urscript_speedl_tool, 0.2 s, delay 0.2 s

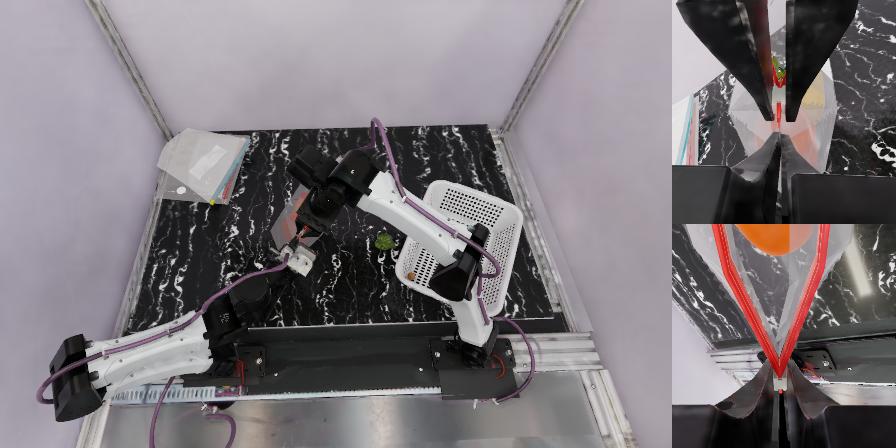R -72 710 407, -32 92 24, 83 39 -41, 7. L -93 735 392, 43 4 90, 80 45 -40, 1. Camera 954, 0 86 51, 100 0 0

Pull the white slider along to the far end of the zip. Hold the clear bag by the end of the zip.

speedl(in_tool([-0.002, -0.001, -0.001, 0.00, 0.00, 0.00]), a=5) # right
rq_move(255) # right
speedl(in_tool([-0.002, -0.002, 0.001, 0.00, 0.00, 0.00]), a=5) # left
rq_move(255) # left
